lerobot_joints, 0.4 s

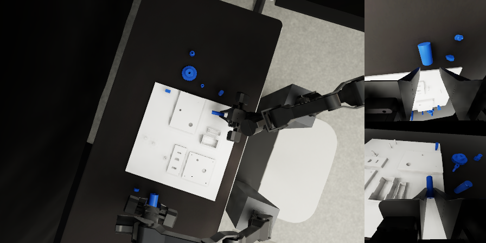R joints 41 83 27 10 25 21, 297 -85 51, 75 11 -65, 16 -99 2, 11. L joints 16 123 104 -68 12 -76, 423 328 80, 11 -19 -98, 99 3 10, 41. Camera 414 40 1196, 2 -4 -100, -93 -38 0
{"right_j1.pos": 41.3, "right_j2.pos": 82.5, "right_j3.pos": 27.3, "right_j4.pos": 9.8, "right_j5.pos": 24.6, "right_j6.pos": 21.0, "right_grip.pos": 13, "left_j1.pos": 15.7, "left_j2.pos": 123.2, "left_j3.pos": 104.4, "left_j4.pos": -68.1, "left_j5.pos": 12.4, "left_j6.pos": -76.1, "left_grip.pos": 48}

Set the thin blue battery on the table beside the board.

{"right_j1.pos": 41.3, "right_j2.pos": 82.5, "right_j3.pos": 27.3, "right_j4.pos": 9.8, "right_j5.pos": 24.6, "right_j6.pos": 21.0, "right_grip.pos": 0, "left_j1.pos": 0.7, "left_j2.pos": 108.4, "left_j3.pos": 98.8, "left_j4.pos": -58.9, "left_j5.pos": 4.5, "left_j6.pos": -53.8, "left_grip.pos": 49}
